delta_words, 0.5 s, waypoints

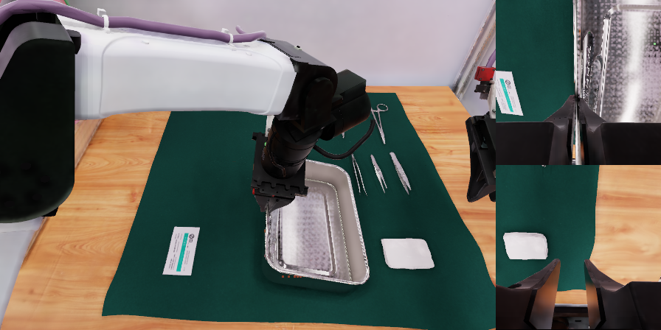R 346 374 316, -1 93 36, 100 1 0, 28. L 26 419 333, -13 92 36, 98 16 -7, 5. Camera 494, -1 70 71, 100 1 0

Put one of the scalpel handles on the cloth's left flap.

R open 1 L left 36 down 17 near 2 tipaway 1 ccw 2 tipright 8 close 5
